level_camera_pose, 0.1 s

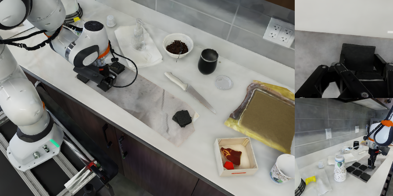R -197 1010 769, -2 100 -2, -85 -1 53, 52. Camera 1043, 0 82 57, 100 0 0
R451753442498600498415499553052

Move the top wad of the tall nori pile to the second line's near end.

R443756445501600500416500555011
